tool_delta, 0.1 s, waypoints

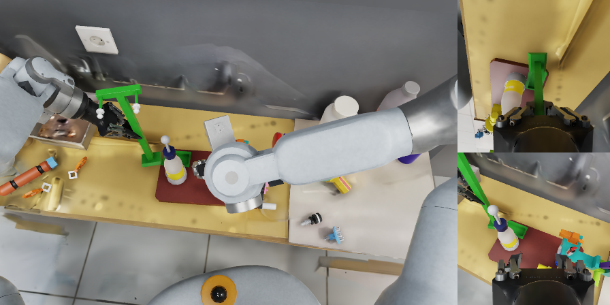R -36 758 368, -17 87 47, 95 1 32, 60. L -243 837 489, 61 79 3, -14 7 99, 16. Camera 991, 0 89 46, 100 0 0

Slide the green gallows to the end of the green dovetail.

R500500500499500500501 L501504502505504515484
